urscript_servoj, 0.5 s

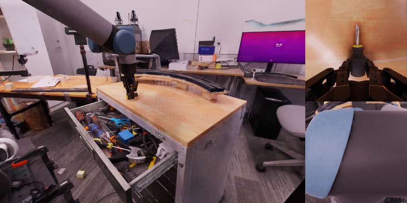R joints -181 -72 105 -122 -90 4, 561 127 24, 0 0 -100, -9 -100 0, 28. Camera 203 -488 296, 58 71 -41, 77 -64 -1
servoj([-3.1552, -1.2622, 1.8249, -2.1282, -1.5679, 0.0771])
rq_move(170)

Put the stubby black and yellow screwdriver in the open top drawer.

servoj([-3.1030, -1.3759, 1.8390, -2.0471, -1.5566, 0.2737])
rq_move(255)
